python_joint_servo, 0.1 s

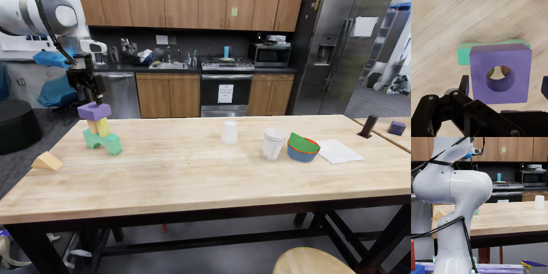R joints -2 2 3 -110 0 114 20, 575 4 204, -1 0 -100, 35 94 0, 88. Camera -56 -470 470, 86 8 -51, 11 -99 3
arm.servo_j([-0.038, 0.038, 0.047, -1.916, -0.004, 1.982, 0.356])
arm.gripper.move(0.088)

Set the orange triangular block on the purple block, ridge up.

arm.servo_j([-0.001, -0.060, 0.069, -2.005, 0.000, 1.979, 0.718])
arm.gripper.move(0.068)
